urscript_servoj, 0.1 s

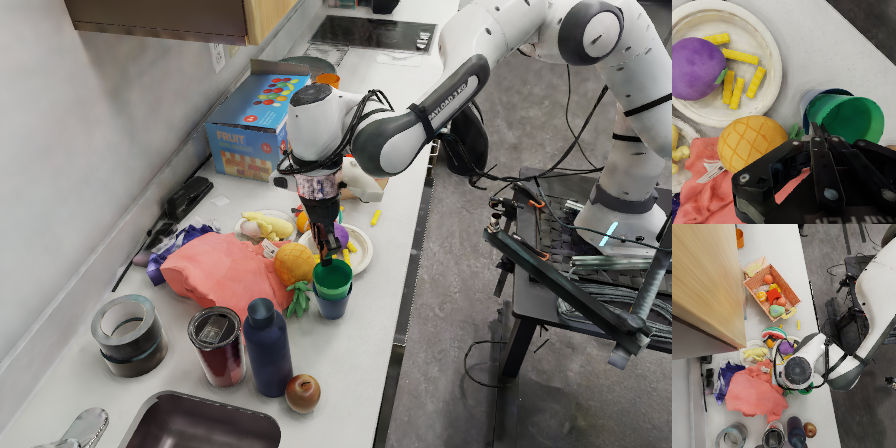R joints 15 42 25 -79 -11 117 2, 595 420 123, -8 10 -99, -60 79 13, 3. Camera 378 1057 850, 21 -70 -68, -96 -29 -1
servoj([0.2558, 0.7287, 0.4361, -1.3722, -0.1849, 2.0483, 0.0307])
rq_move(248)

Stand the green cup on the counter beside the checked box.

servoj([0.2483, 0.6796, 0.4523, -1.3368, -0.1741, 1.9631, 0.0331])
rq_move(255)
